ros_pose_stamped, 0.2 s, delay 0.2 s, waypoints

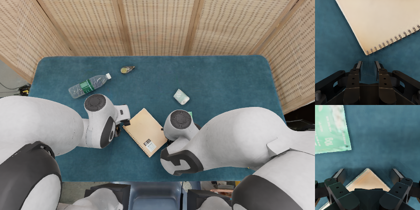R 325 -35 11, 2 5 -100, -100 -5 -3, 85. L 351 229 29, 0 -1 -100, -94 -33 0, 24. Camera 150 15 867, 37 2 -93, 7 -100 0
right_pose: {position: {x: 0.3252, y: -0.0345, z: 0.0109}, orientation: {x: -0.723, y: 0.690, z: 0.008, w: 0.025}}
right_gripper: {position: 0.0846}
left_pose: {position: {x: 0.3509, y: 0.2292, z: 0.0295}, orientation: {x: 0.816, y: -0.578, z: 0.002, w: 0.002}}
left_gripper: {position: 0.0240}

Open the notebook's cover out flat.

right_pose: {position: {x: 0.3251, y: -0.0337, z: 0.0096}, orientation: {x: -0.722, y: 0.691, z: 0.009, w: 0.024}}
left_pose: {position: {x: 0.3535, y: 0.2295, z: 0.0258}, orientation: {x: 0.816, y: -0.578, z: 0.002, w: 0.001}}
left_gripper: {position: 0.0241}
